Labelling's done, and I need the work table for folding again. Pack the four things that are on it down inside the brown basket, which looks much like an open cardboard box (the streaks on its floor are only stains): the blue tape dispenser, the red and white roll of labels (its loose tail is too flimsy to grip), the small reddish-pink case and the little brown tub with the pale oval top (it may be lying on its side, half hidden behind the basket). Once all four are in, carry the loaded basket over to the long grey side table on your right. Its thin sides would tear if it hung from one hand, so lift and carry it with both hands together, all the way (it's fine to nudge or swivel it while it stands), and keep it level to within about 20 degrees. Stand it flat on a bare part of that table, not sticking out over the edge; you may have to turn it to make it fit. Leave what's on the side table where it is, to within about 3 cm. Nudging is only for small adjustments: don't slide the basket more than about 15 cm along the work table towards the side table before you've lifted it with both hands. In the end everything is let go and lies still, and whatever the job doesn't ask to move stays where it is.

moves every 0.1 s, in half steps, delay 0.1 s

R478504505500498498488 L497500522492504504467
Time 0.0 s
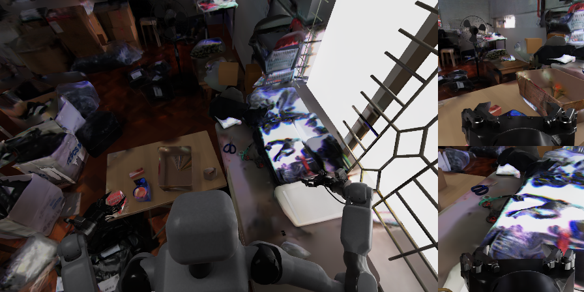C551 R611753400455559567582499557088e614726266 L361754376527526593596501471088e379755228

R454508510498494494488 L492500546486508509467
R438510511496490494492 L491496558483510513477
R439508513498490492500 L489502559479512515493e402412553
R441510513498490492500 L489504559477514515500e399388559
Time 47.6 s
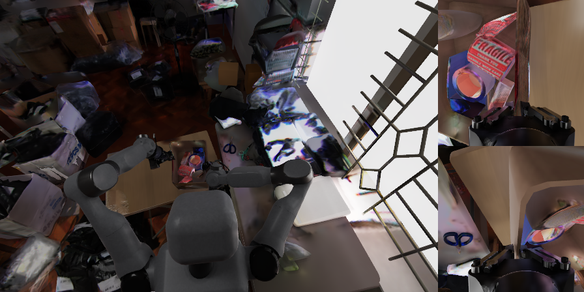C551 R481757426482565574402485490006e579680354 L429756430524589538406531488010e398639326

R557506475498498498495 L557504471e498496494
R557506477 L559502473
R557506477 L559502473498500500490
R557508475 L559502473
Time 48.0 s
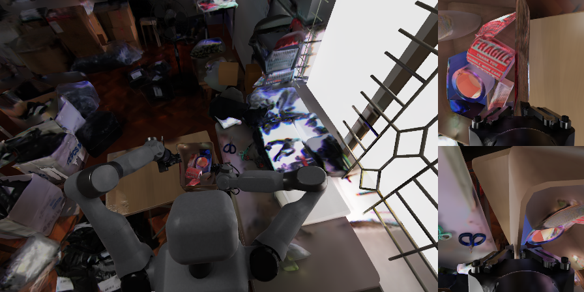C551 R492756422482565574402485489006e590681346 L440756425523589538406530487010e399637325

R559508475498498498495 L559504471e498500498
R557508475 L559504471500500500490e488506501
R557508475 L561504473
R557510473 L559504471
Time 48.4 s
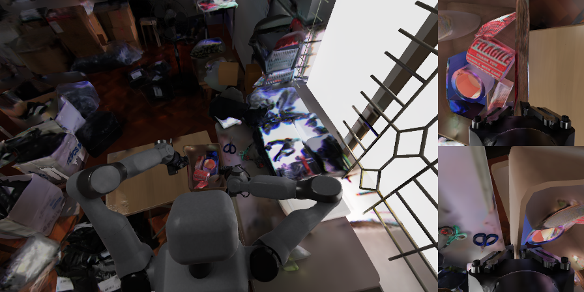C551 R503756418481565574402485488006e600683335 L451756420523589539406530486010e401636325

R557510475498498500495 L559502471498500500491
R557508475 L559502473e496508508
R557508475 L559502473e489514513
R557508475 L559504473
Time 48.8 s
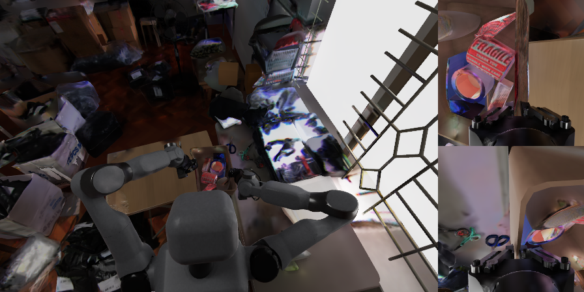C551 R515756414481565574402485487006e610688321 L463756416522590539406530486010e404636326

R557510475 L559504473498500498491
R557510475 L559504473
R557510475498498500495 L557504473e499516518
R557508475 L557502473500500500491e491522522
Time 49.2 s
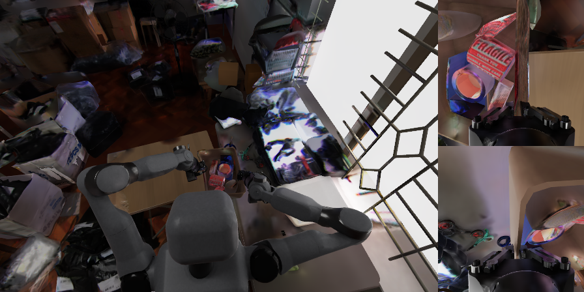C551 R527756409480565574402485486006e616694305 L474756411523590538406530485010e407636328

R557508473 L559504473
R555510473 L557504473
R555508475 L557502475e509518524
R555506477 L557502475e503524528
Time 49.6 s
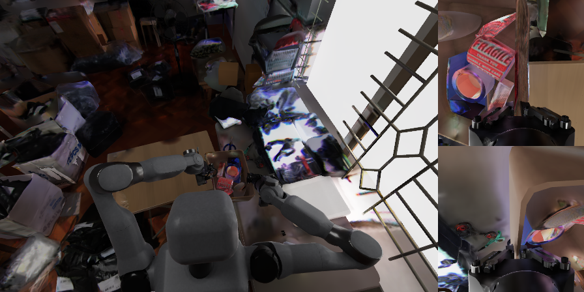C551 R538757405480565573402485486006e619703288 L486756407522590539406530484010e409639331

R557506477 L559502475500500498491
R557506477498498500495 L559502475
R557506477 L559502475e517524527
R557506477 L557502477500500500490e512532533
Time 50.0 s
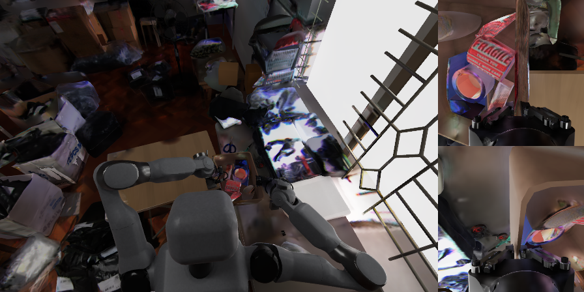C551 R550757401479565573402486484006e618712272 L497756402522589539406530484010e413641335

R555508477 L559502477
R555508477 L559502475
R555508477e487488445 L557502475e525528529
R557512477e488474449 L557504475e522538535
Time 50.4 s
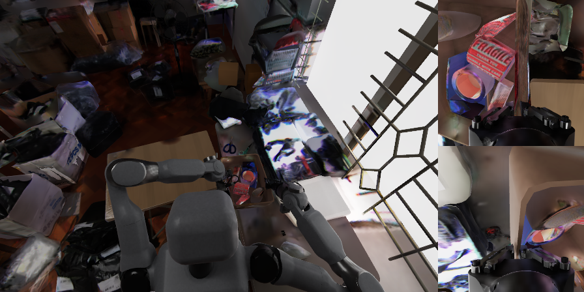C551 R561756397479565573402486484006e615717260 L509756398522589539406530483010e418645340

R559516475 L561510475498500500491
R555526475 L557520475
R551532480e490466462 L553526478e532542533
R535546484e497450478 L537540482e508568546
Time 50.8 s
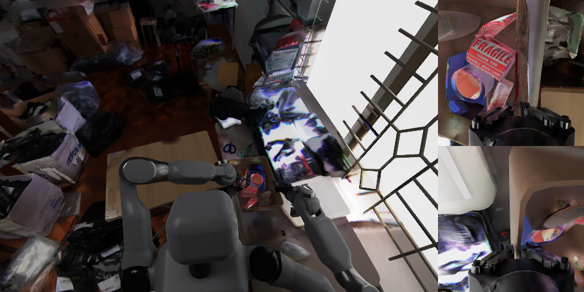C551 R572759393479564574402486484006e612714251 L520759393521589540406530483009e424651345

R525558487 L527552485
R511554487 L513548487
R504544492 L506538492
R500526496498500502540e504474506 L504520494498500498536
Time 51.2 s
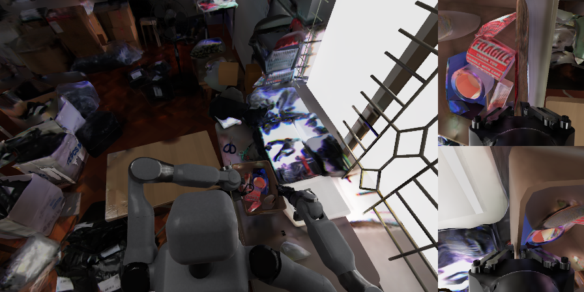C551 R576767391479565573402486484006e612708248 L524767392521589539406530483009e425662352

R500516496498500502540e504476506 L502508494498500498536e494518508
R498516492494498500532 L500504494500502500530
R498514492494500500513 L500508490498502500511
R498514492 L499508488
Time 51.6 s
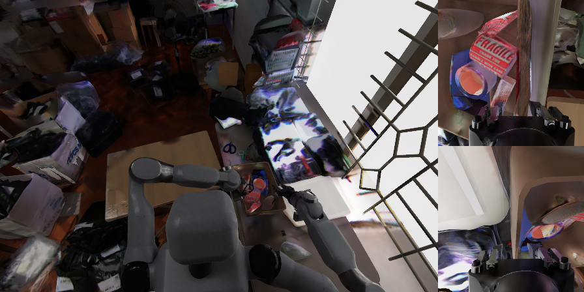C551 R576767392479564574402486484043e612705249 L524767393522589540407531482043e425665354

R498516490 L500508490
R498512492 L500506494
R498508496 L500504496
R503482484 L496476490
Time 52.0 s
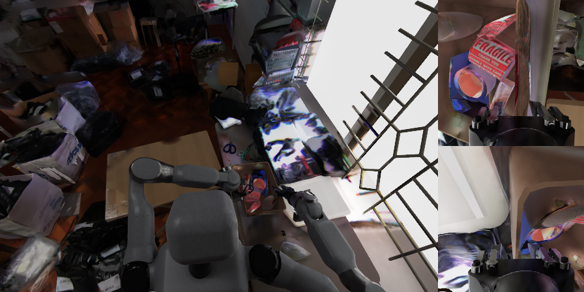C551 R576769391479565573402486484045e612705248 L524768392522589539406531482044e424665353

R509456472 L493450484
R514428463 L491420482
R512418457e469464443 L489408478e467476484
R512420463e472450449 L491412482e467482486
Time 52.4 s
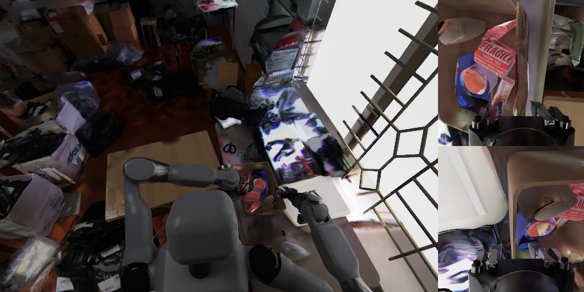C551 R578759384478566572402485485045e608705242 L522758388521590538406530482044e421660351

R512436465 L495426480
R507466480 L497458488
R504488496e494486490 L500484498
Re498486498
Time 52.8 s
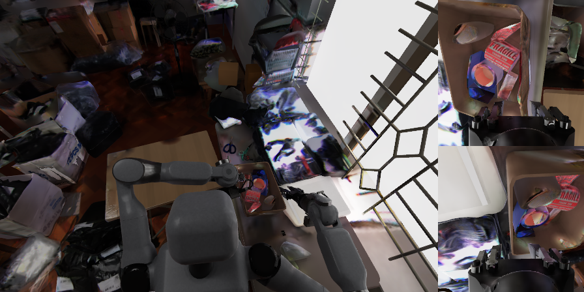C551 R580749379479566572402485485045e604700234 L521746386522589539407531483044e416657348

hold
hold
hold
hold
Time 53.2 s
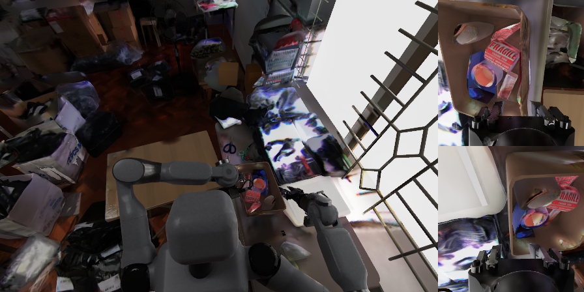C551 R580749379479566572402486484045e604698235 L521746386522589539406531483044e416657348

hold
hold
hold
hold
